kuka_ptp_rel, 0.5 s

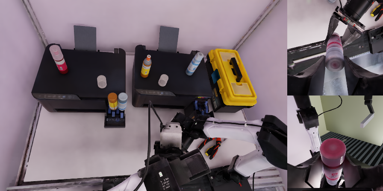R joints 42 99 45 -31 -73 104, 83 1 143, -63 72 -29, -78 -62 14, 36. L joints -79 74 76 -63 -22 -62, 87 23 236, 44 -38 -81, -28 -92 28, 33. Camera 36 211 821, 46 -22 -86, -20 -97 15

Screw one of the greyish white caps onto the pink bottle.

R: PTP_REL {A1 0.09, A2 -0.06, A3 -0.32, A4 0.90, A5 -0.06, A6 0.59}
R: GRIP(0.0)
L: PTP_REL {A1 5.10, A2 -4.75, A3 -5.23, A4 7.39, A5 17.87, A6 41.86}
L: GRIP(0.0)
